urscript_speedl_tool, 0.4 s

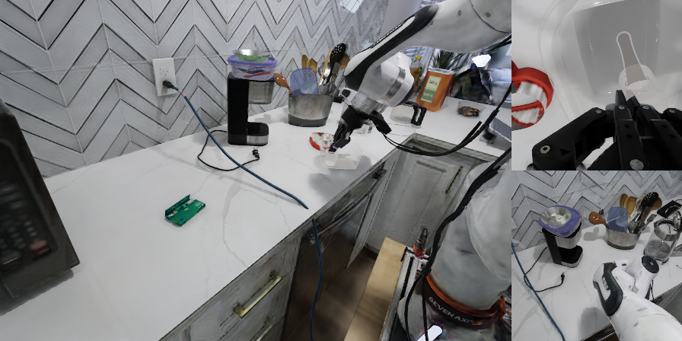R 291 406 810, -34 94 6, -20 -1 -98, 7. Camera 458, 3 53 85, 100 -5 0

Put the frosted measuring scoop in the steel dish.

speedl(in_tool([-0.013, 0.000, -0.090, 0.00, 0.01, 0.00]), a=5)
rq_move(255)
